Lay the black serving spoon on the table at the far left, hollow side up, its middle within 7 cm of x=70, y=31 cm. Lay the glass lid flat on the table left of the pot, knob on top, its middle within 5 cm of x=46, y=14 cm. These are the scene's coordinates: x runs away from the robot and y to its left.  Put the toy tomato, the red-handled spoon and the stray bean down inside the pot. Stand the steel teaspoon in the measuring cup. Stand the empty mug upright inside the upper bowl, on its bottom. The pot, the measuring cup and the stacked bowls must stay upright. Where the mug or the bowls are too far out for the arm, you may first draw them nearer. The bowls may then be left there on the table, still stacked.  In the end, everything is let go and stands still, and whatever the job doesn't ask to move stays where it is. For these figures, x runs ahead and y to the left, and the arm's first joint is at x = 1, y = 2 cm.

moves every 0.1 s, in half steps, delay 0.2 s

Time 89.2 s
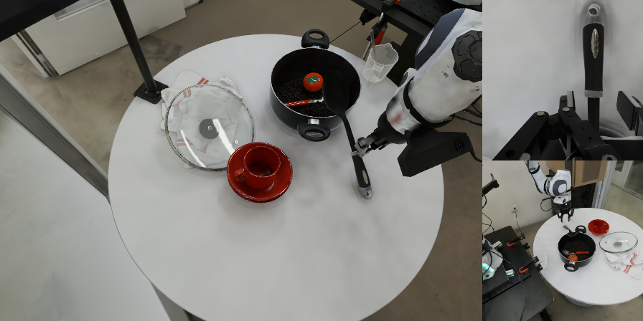C565 R576665334497599514407502463047e626514389

R489512479
R491512479
R491512481
R494510484
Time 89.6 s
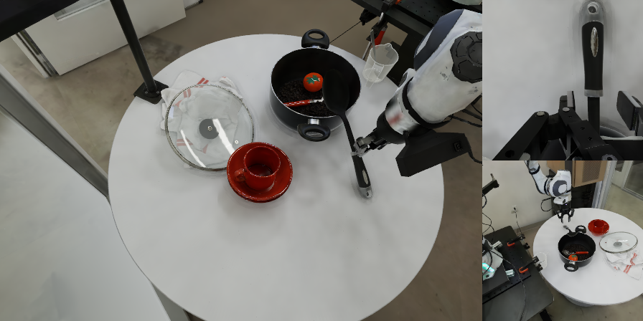C565 R576665334496599513407502464047e626515388

R494508490
R497504495
hold
hold
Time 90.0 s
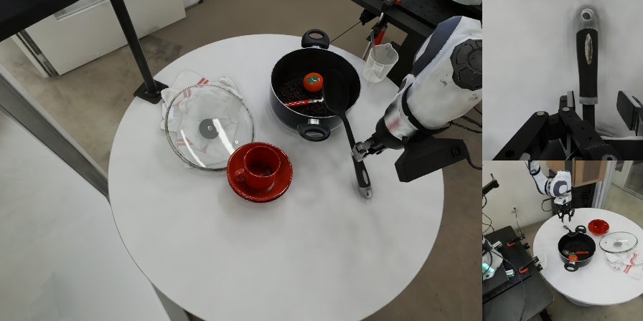C565 R575667332495599513407501464047e626517387

R501496502
R501496502
R501496502
R501496502
R501496502
R501496502
R501496502
R501496502
R503514505500498500500
R502532509
R501554511500496500500
R498574514
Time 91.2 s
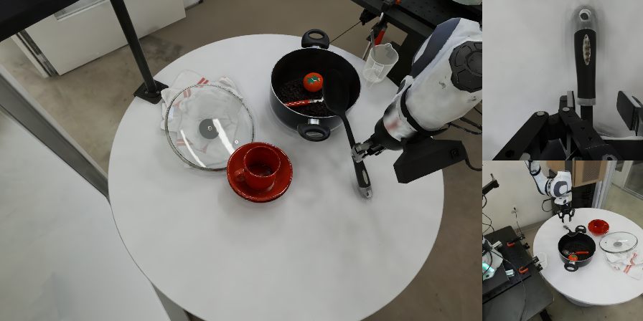C565 R575667332495599513407500464047e625518387

R497576512500494500500
R496572507
R494556500
R491542496
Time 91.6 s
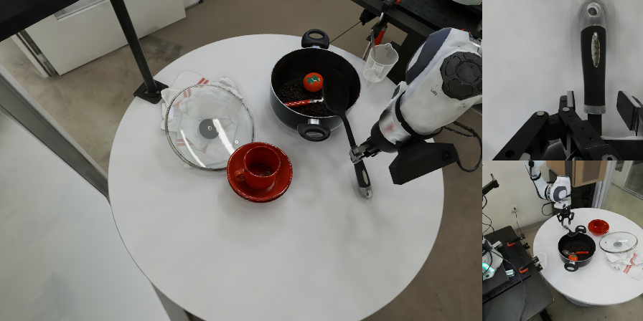C565 R575676335494599514407500462047e624522385

R491528494
R491518494
R491514494
R493512494
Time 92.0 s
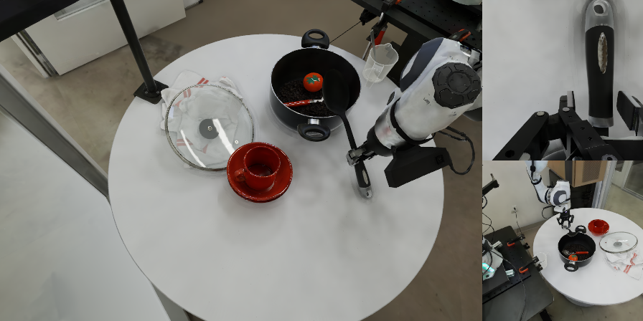C565 R575679335494599514408500462047e624525383

R493512494
R495514497
R495512497499498498460
R499510496499498498460
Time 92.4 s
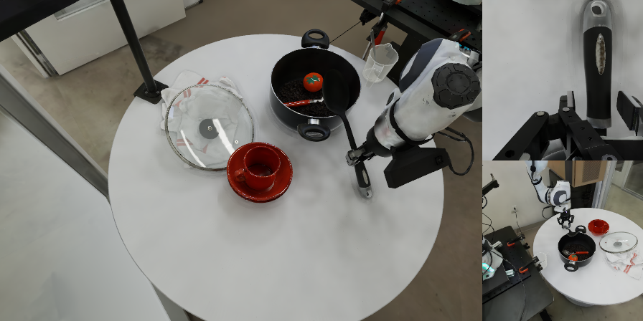C565 R575680335494599514408500462047e623525383

R501506496499500498460
R503502497498500499466
R503500497500500500473
R503500497500500500473
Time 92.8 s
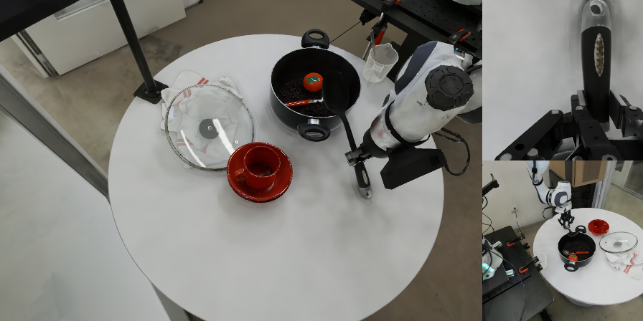C565 R574681335495599513408500461027e622526383

R503500497500500500473
R503500497
R503500497
R503500497
R503500497
R503500497
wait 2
R498500506
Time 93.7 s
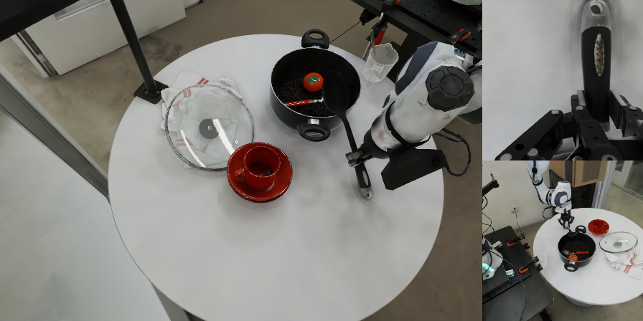C565 R575681334495599513408500461027e622526383

R498500506
R498500506
R498500506
R498500506
R498500506
R498500506
R498500506
R498500506
R498500506
R499474504500500500490
R499448502501498498490
R509422480496474491490
R524400455492452483490
R540400428488430474490
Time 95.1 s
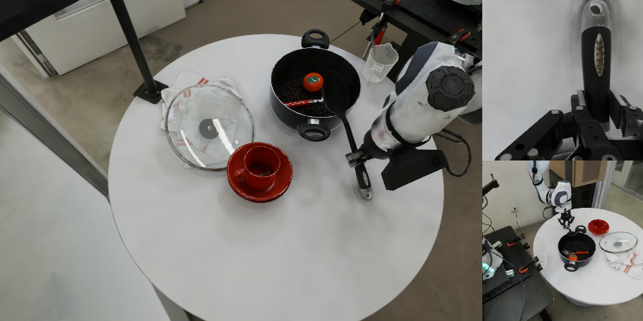C565 R574679333494599513409500459027e622525384

R547410415485416469490
R548432405484410467490
R543452400482406466490
R542474395482406466490
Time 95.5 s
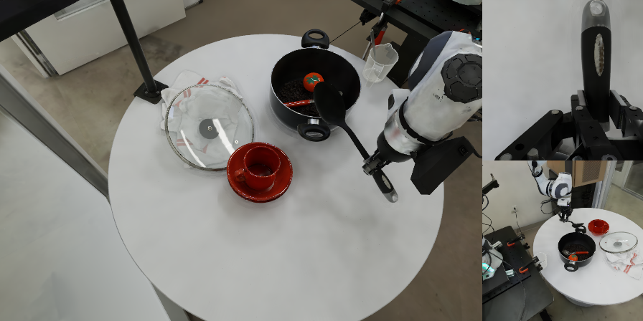C565 R580668322504600506430507429027e618521388

R539492390482406466490
R534512393483414469490
R529524398483418471490
R523532405484426473490
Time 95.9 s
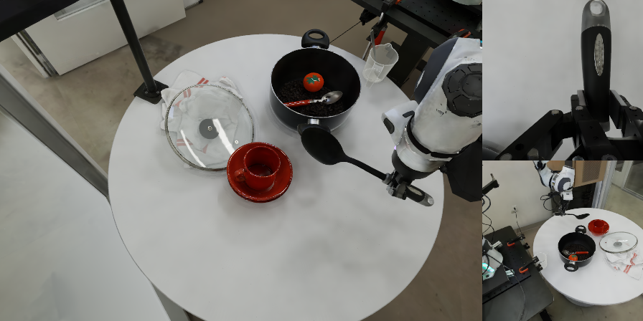C565 R587665309518598504471509405027e612526390

R519536412486432476490
R514548423487444478490
R509558432488452482490
R501570449489468487490
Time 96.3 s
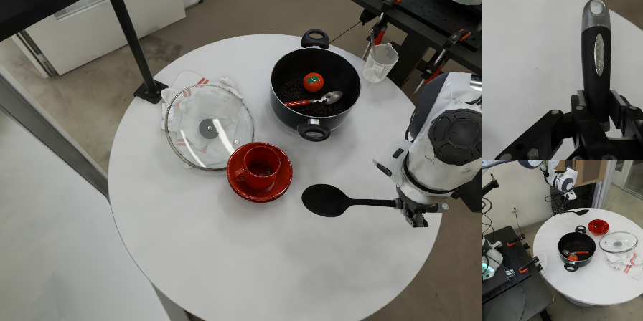C565 R592670299528596507506505400027e609540387

R498576462492480492490
R495568472495488495490
R496554476497492497490
R496534476496494499490
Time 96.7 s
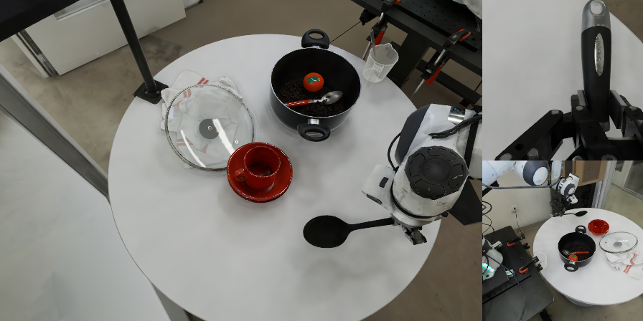C565 R593682295533594508518502402027e608554384

R495522478
R495512480
R494508482
R496502484
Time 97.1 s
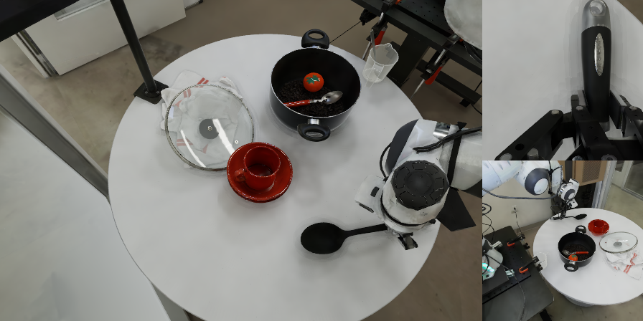C565 R593689294533594507519501402027e609562383

R497496487
R497492489500496500518
R497492489500496500518
R497492489500496500518
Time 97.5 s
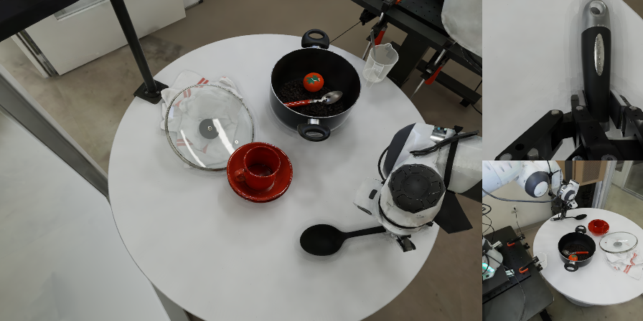C565 R593690294533594507519501402027e610564383

R497492489498496501517
R498494491498496501508
R502496494
hold
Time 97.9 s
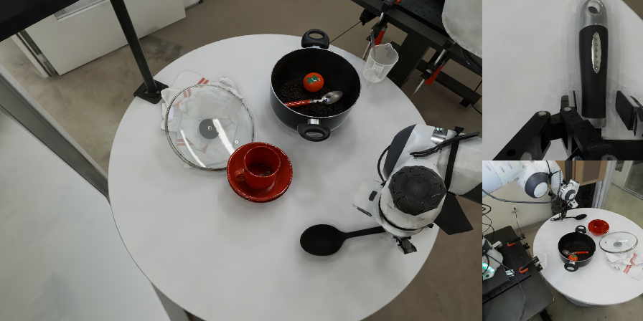C565 R592689292532594507520501402045e610564383

hold
hold
hold
hold
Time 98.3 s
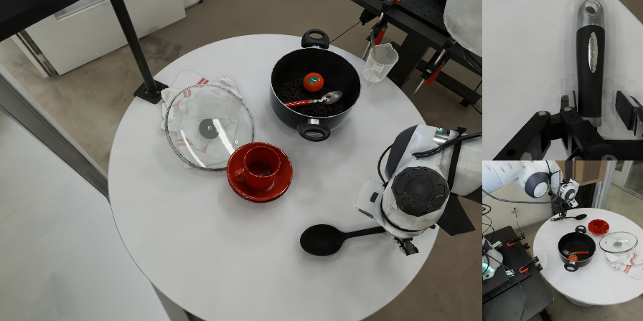C565 R593689292532594507521500402045e610563383

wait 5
R499474502
R499448502
R489414510498502499500
R478386521498502501500
R460378543493502504500
R444382562488500505500
R429388583483500508500
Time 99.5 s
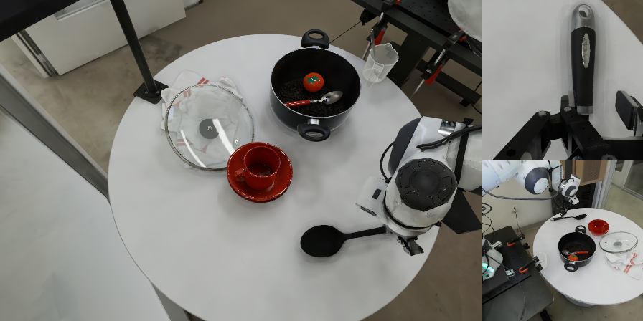C565 R589678290532595504520497402045e607556385

R418394599481500509500
R411392609479500511500
R408386614476500512500
R409382612476500514500
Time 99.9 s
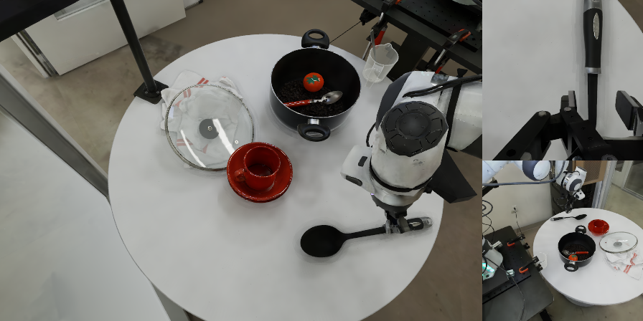C565 R575663298528596494521488403045e601539395

R411382611474502514500
R426392601477502510500
R439404590479502509500
R461428570484502506500
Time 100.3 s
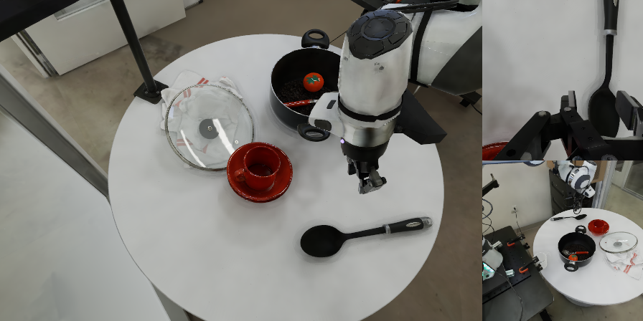C565 R557648311521596482523477405045e596524409

R476446552486504505500
R496466532491504504500
R505480520495504503500
R509486513
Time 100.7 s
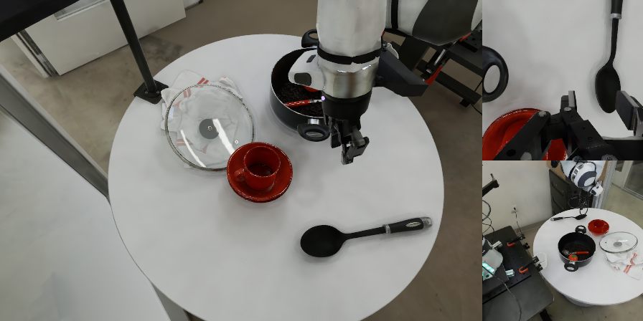C565 R550640319519595476524472407045e595516418

R510488511
R506488510
R504488509
R501488511
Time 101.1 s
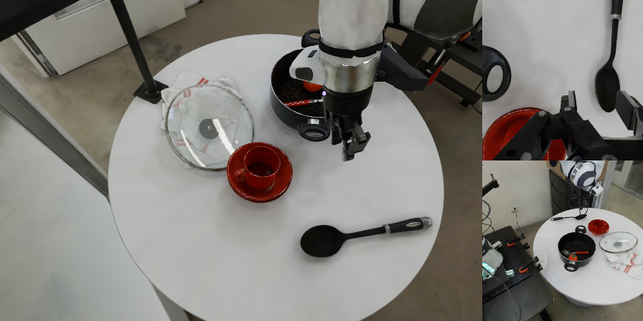C565 R551639319519595475524471407045e595515419

R499492512
R497496510
R498500506
hold
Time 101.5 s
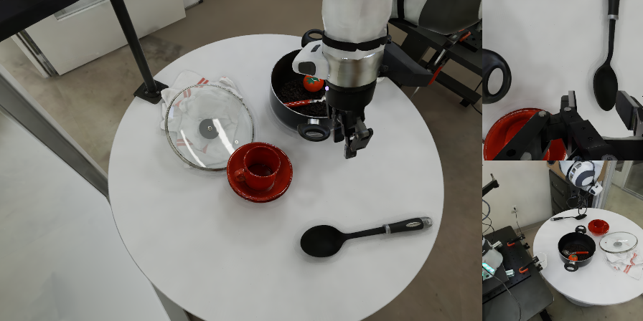C565 R551637320518595474522470407045e597513419

R501504496
R499504496
R499502496
R499502496
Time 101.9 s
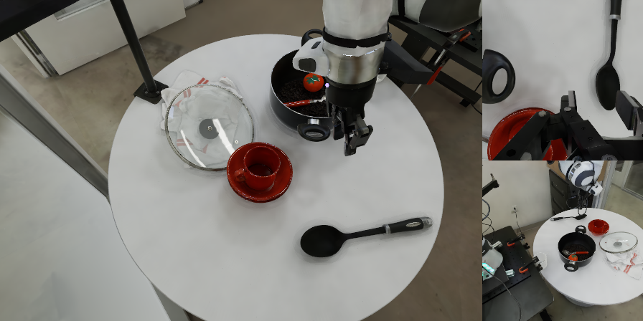C565 R552637321518595474522471407045e597512420

R499502496
R499502496
R499502496
R499502496
R494504498e496506499
R484508506499500498500e491510502
R470514519497500495500e486514505
R452522533494502492500e479522509
R436530547492502490500e472530513
R422538560491502487500e464538518
R413542572488502484500e459544522
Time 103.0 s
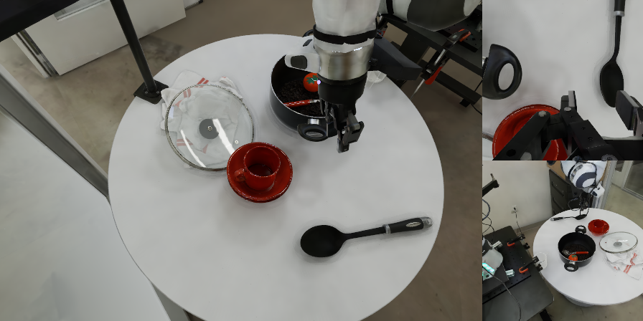C565 R546639325518594472521469407045e596513421

R404546580484500483500e456550528
R399546587479500486500e453554531
R395548594476500488500e452558535
R394548598471500490500e453562537
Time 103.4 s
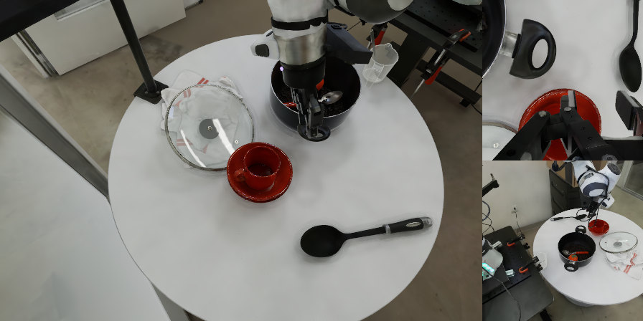C565 R533645338523591466518462409045e591517424

R391546602469500494500e454564540
R390542604465500499500e456566542
R390540604464500505500e457568545
R392536606464500509500e459568545
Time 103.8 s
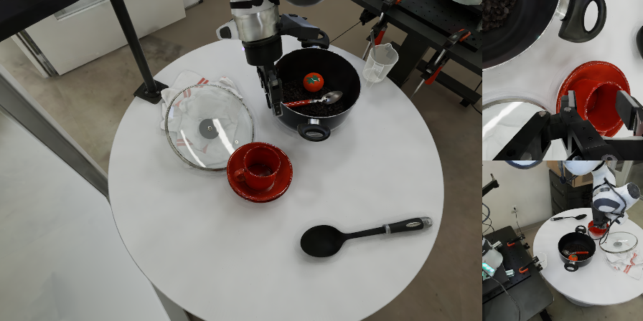C565 R516651355523585453516449415045e586524429

R394532605463502515500e464568544
R396528603464502519500e467568545
R401524600467500522500e470566544
R409522596469500525500e472564542
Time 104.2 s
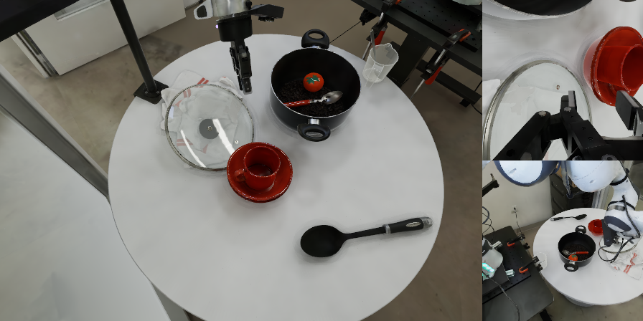C565 R500655373515578439519437425045e581531435

R417518590473500526500e477562541
R425516582474500526500e480558538
R436514572479500524500e483554533
R447512559482498520500e486548529
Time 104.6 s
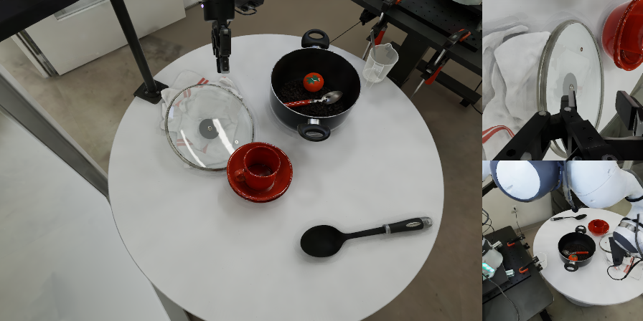C565 R486656389502571429528432433045e579537441

R462512544487498517500e488542524
R474512526489498510500e491534518
R489512512493498504500e493528513
R497512503494498500500
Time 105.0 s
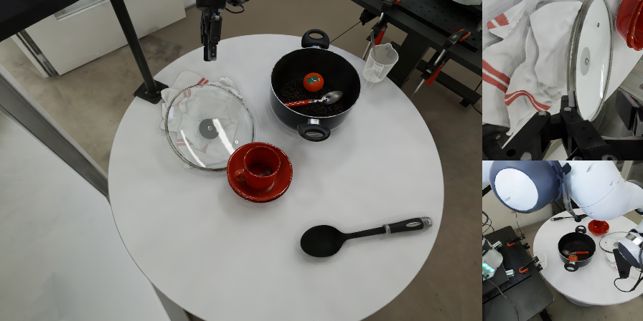C565 R479656397494566425535431436045e577540444

R502512501494498498500
R504512499495498497500
R504512499495498497500
R504512501495498497500
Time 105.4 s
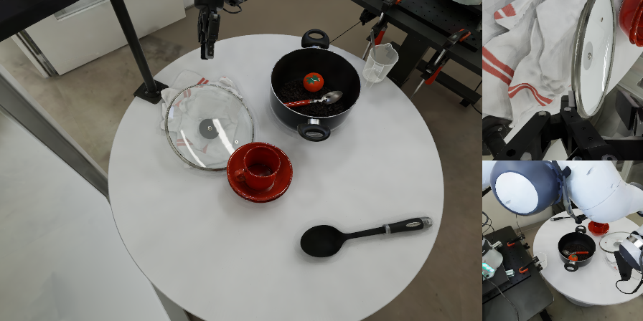C565 R478656398493566425537432437045e577542444

R503512503
R501508502
R499504502
hold
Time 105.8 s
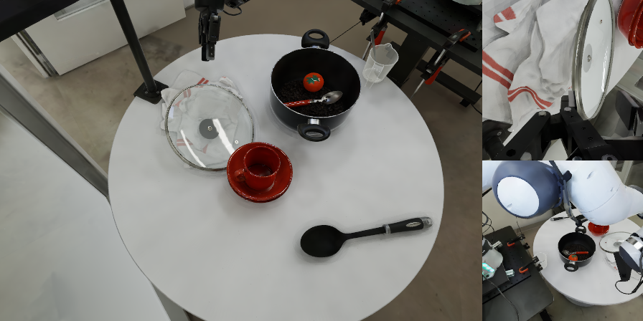C565 R478658398495565424536430438045e577543445

R501496496
R501496496
hold
hold
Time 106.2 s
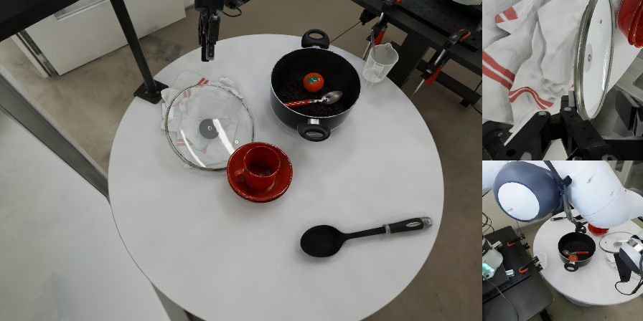C565 R478658398495564423536429439045e576544446

R503500503
R503500503
R503500503
R503500503
R502516492
R503530482
R500546469
R496560460
R490568452
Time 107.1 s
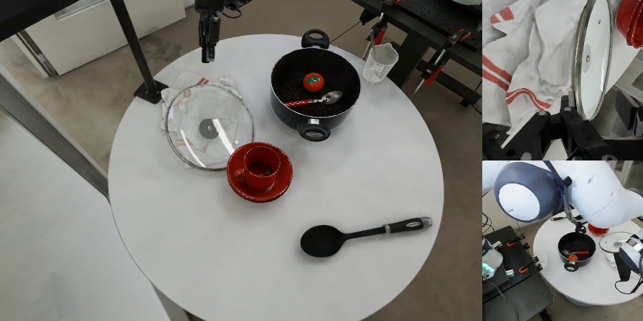C565 R479659396496563422536429440045e576546445

R486572445
R483566446
R481558447
R480546460
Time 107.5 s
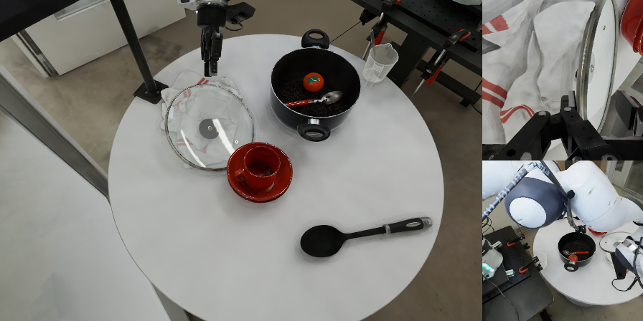C565 R480667389497563423537429440045e576552443

R481534470
R482524481
R484516490
R486512492
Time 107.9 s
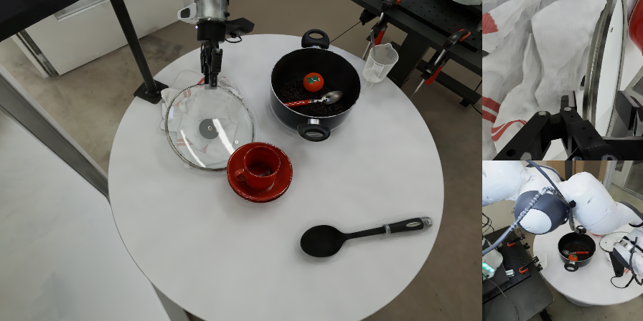C565 R479672384497563423537429440045e576558440

R487510495
R489510493
R493510494
R495508495504502501460
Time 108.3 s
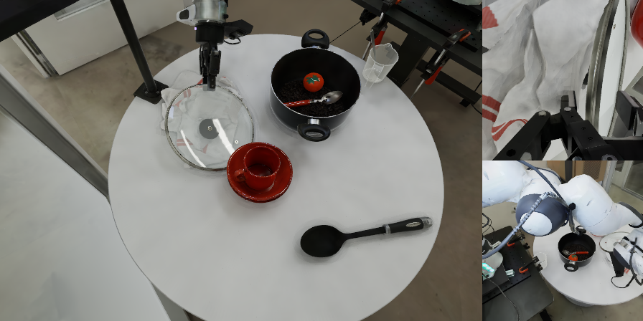C565 R478672384496563423537429440045e576559440

R499506498502502501460
R500502500502500501460
R499498502500500500469
R499498504500500500479
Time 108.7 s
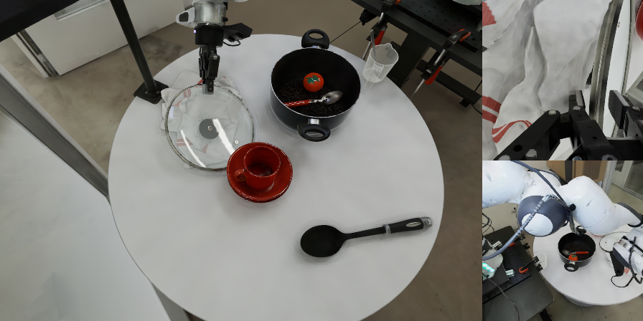C565 R477674383495564424536430439021e576560439

R499498504500500500484
R499498504500500500484
R499498504500500500484
R501498504
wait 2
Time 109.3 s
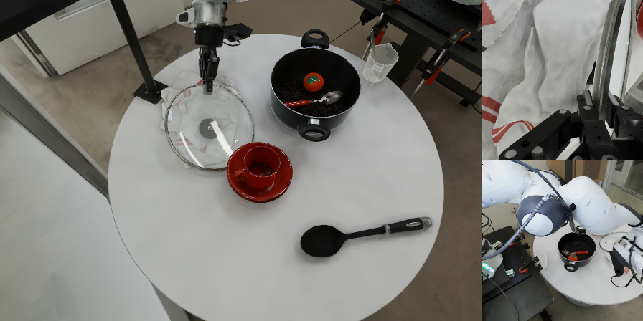C565 R477674383495565424536430438016e576561439

hold
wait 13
R499480502508502492490
R498462506518506486490
R496440509528512478490
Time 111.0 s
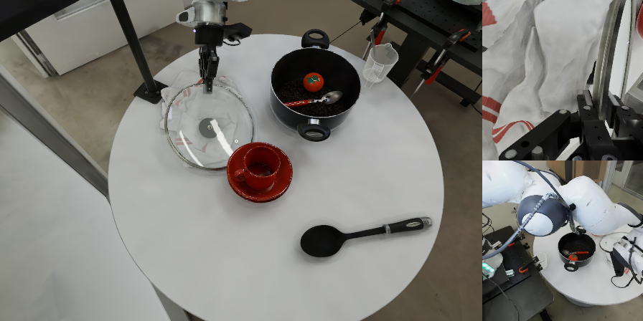C565 R477674384495565424536430438016e576559438

R495422511536514472490
R495408511541516469490
R495404511542518467490
R499394502545518470490
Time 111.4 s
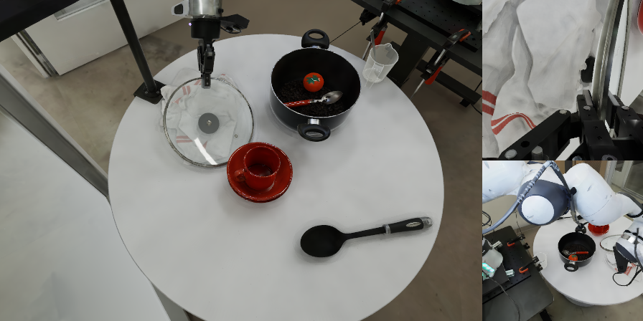C565 R476667386498575434526437427016e577553434

R501388496546516475490
R504376478550514484490
R506366462552510493490
R509358451552508499490
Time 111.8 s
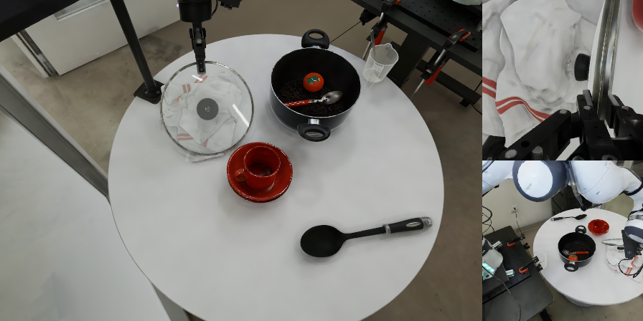C565 R475653386504588452514452413015e580544426

R513354443551506503490
R529352452545506503490
R542350466538504504490
R562362485527504501490
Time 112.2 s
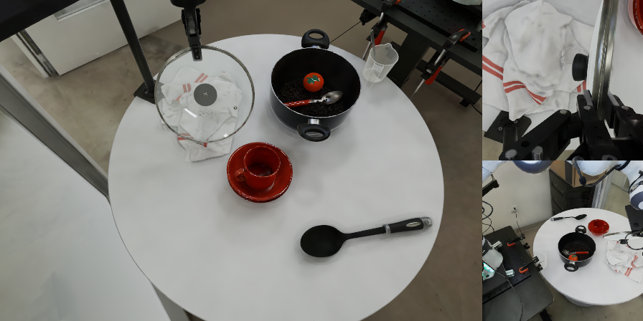C565 R476633379503597476513476404015e587533416

R578372502518504501490
R592384514510506501490
R601390518506504500490
R608390516
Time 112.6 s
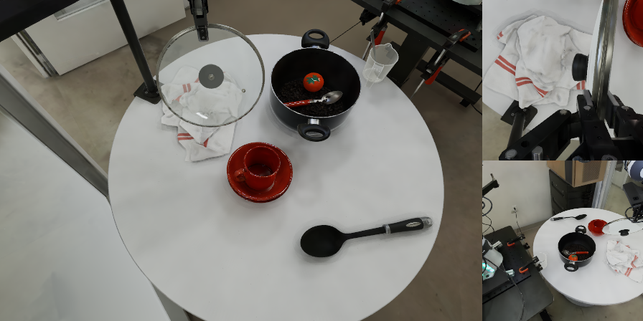C565 R483616378502599487513487402015e596520412

R610388512
R610386508
R608386506
R604384505500502506490
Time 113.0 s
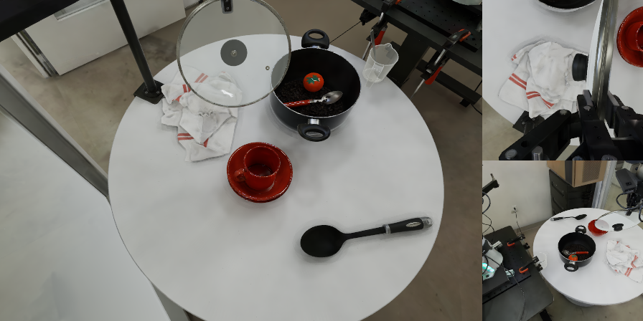C565 R498603382505599488512488402015e608505414

R602384504500502508490
R598384505500502508490
R594384504497502510490
R590382505497502510490
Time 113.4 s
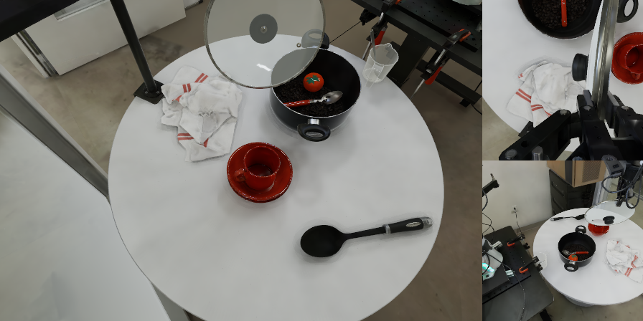C565 R513590385506599489512488401015e621491422

R586382504497502510490
R585378506499502510490
R587376506499502510490
R583376505499502510490
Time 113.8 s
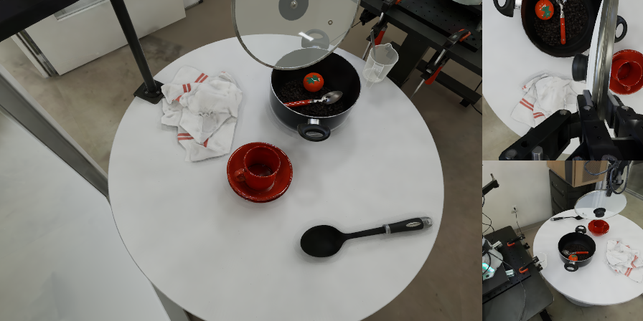C565 R526578388506599488512488402015e632483435

R580378504499502510490
R562392502499504510490
R546406500499504512490
R519428497501504513490
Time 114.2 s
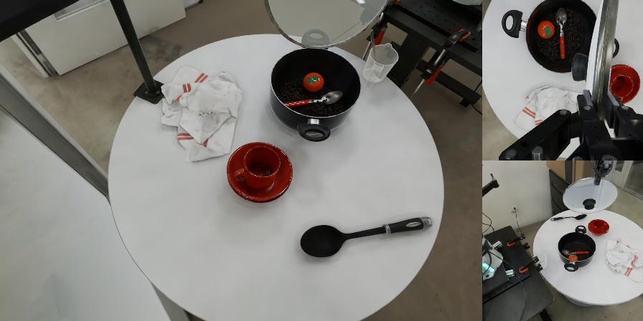C565 R540566390507599488513487402015e642479449

R502446494501504513490
R488456491503504513490
R480460491503506513490
R476460490505506514490
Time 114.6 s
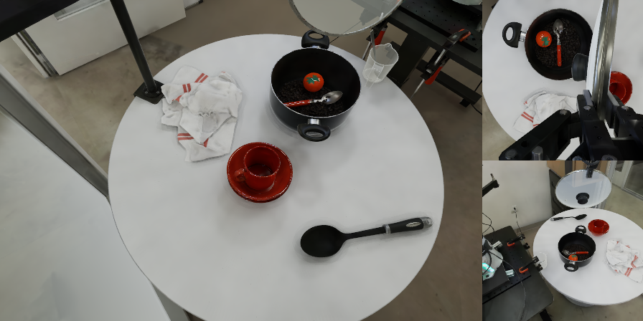C565 R545562391508599486513485402015e646478456

R476458488505506514490
R476460488503504513490
R480468491499504510490
R485482496500502506490
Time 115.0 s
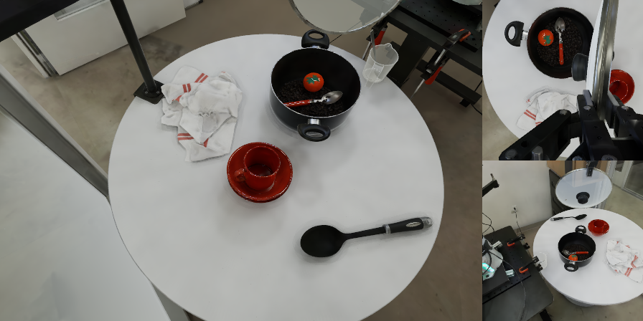C565 R544559390504599488512488402015e646478456

R489496501
R493504502
R498508501
R498508499
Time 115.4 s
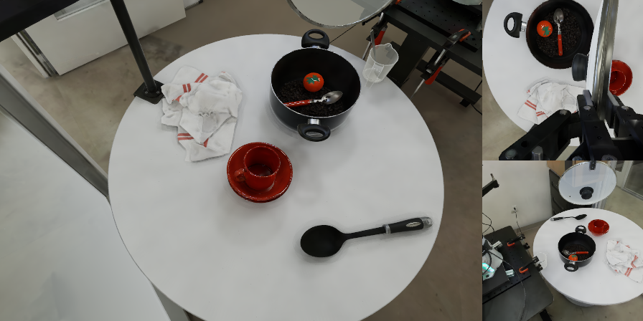C565 R543556390501599488511488401015e647478456

R498508499
R498508499
R498506499
hold
hold
